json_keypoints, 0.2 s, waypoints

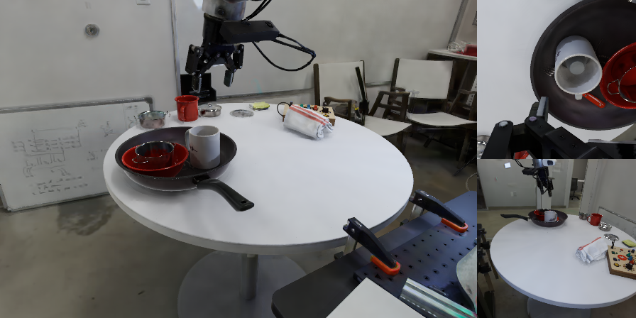R 603 156 219, 23 5 -97, -20 98 0, 88. Camera -36 470 399, 76 -46 -46, -51 -86 2
{"arm": {"points": [575.9, 150.8, 335.8, 613.6, 103.5, 218.9, 592.4, 209.4, 219.1]}}

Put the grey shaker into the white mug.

{"arm": {"points": [574.4, 151.1, 338.1, 611.9, 104.3, 221.0, 590.4, 209.9, 221.5]}}
